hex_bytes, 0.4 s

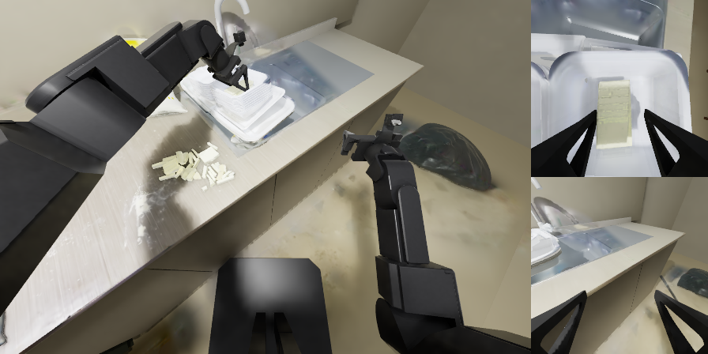R 294 379 368, 1 26 96, 100 0 -1, 99. L -87 337 544, 43 88 20, 71 -19 -68, 69. Base. Camera 461, 0 87 50, 100 0 0

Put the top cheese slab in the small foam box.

8008008008008008000317D682C5298557ED7954CB8027FB7F7
